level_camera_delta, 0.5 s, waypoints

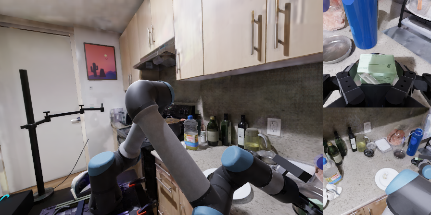R 436 369 348, 81 58 -8, -10 1 -99, 73. Camera 468, -1 10 99, 100 6 0

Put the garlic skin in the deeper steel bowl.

R493454500500500500500
